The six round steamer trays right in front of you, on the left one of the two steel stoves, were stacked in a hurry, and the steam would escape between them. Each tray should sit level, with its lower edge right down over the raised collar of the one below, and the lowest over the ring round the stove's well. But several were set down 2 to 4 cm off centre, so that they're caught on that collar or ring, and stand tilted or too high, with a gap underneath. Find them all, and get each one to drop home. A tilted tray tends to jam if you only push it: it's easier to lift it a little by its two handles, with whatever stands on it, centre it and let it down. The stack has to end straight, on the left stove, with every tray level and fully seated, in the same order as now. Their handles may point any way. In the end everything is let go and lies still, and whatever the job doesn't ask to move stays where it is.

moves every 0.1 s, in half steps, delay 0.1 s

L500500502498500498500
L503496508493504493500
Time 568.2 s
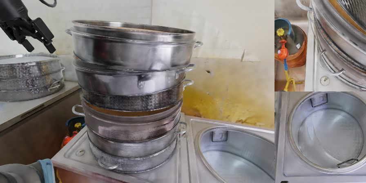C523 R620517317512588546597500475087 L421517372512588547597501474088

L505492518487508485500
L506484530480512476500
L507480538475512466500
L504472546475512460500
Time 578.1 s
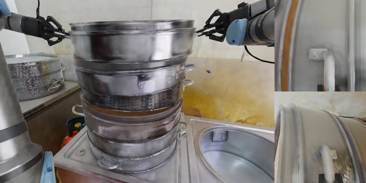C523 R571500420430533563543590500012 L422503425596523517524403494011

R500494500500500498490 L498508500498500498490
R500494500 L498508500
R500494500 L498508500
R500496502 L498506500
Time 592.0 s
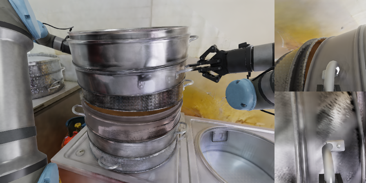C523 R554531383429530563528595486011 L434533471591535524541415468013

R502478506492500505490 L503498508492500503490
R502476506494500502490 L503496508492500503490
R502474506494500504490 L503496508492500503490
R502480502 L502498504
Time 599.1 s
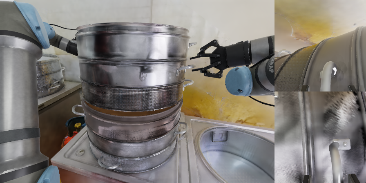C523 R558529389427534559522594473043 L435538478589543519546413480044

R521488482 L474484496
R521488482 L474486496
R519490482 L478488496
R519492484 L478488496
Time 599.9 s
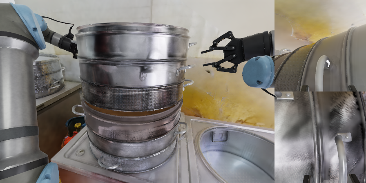C523 R564523383427534559522594473043 L427532476589543519546413480044

R519492484 L476488496
R511498489 L486496499
R504504496 L494500501
R500508498 L498504500
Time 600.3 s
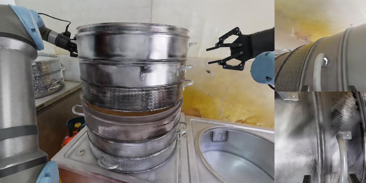C523 R567520381427534559522594473043 L424529475588543519546413480044

R500508500 L498504500
R500508500 L500504500
R500506500 L500504500
R500506500 L500504500
R500504500
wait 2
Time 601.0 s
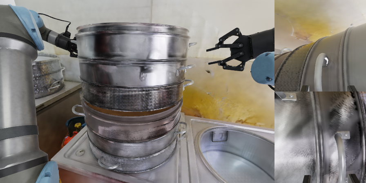C523 R567521381427535559522593472043 L424530475589543519546413480044

hold
L491522487494502499500
L467570447481504492500
L445620392466508483500
L437636351458510475500
L453604345462510473500
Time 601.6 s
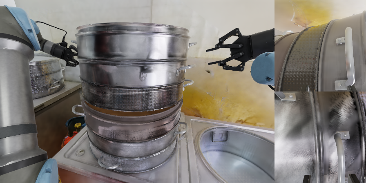C523 R567521381427535559522593472043 L416548459593537508537407495044

L472560386474506478500
L489522445489502487500
L497500486
L500494500
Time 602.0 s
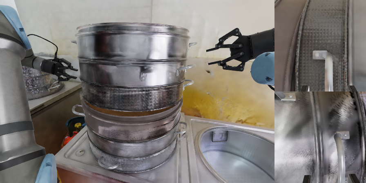C523 R567521381427535559522593472043 L412556445596527501527404505044

L498496500
L498496500
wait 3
R503508510
R509526539504498498500
R520550577508496497500
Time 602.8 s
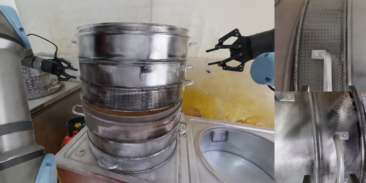C523 R568523383427535559522593472043 L412556445596527502527404505044

R531578606512494497500
R538604617514494497500
R540620615514494497500
R540622599512494497500
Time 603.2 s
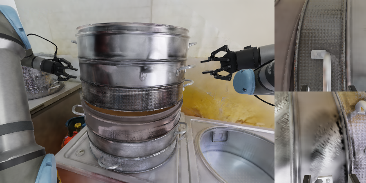C523 R573537400426533559525595479043 L412556445596527502527404505044

R534608575510496497500
R524574546508498499500
R512532521
R504504506
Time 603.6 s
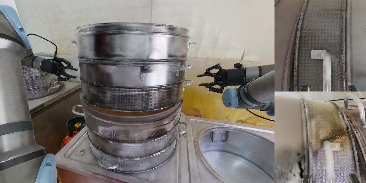C523 R578555413425530559527595485043 L412556445596527502527404505044

R502496500
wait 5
R491502509 L512504501
R483506515 L524506502
R476510520 L534510503
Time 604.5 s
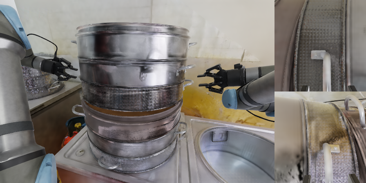C523 R578555414425530559526595486043 L413556445596527502527404505044

R474514520 L534510503
R481512514 L522508502
R481512516 L522508500
R481512516 L524508500
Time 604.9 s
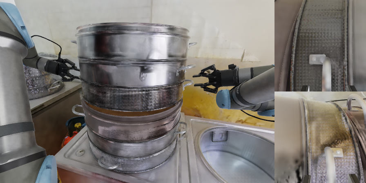C523 R574557417425529559526595486043 L418557446596528502527404505044

R476514520 L532510501
R479514516 L530510501
R481512514 L526508502
R489510509498500500491 L516506501500502502491
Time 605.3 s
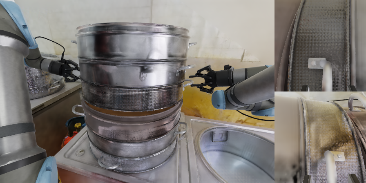C523 R570558420425529559526595486043 L423558446596528502527404505044

R494506504498500500491 L506502499500502502491
R500506500500500500484 L500502498500500500484
R500504500500500500492 L500500500500500500492
R500504500500500500487 L500500500500500500487
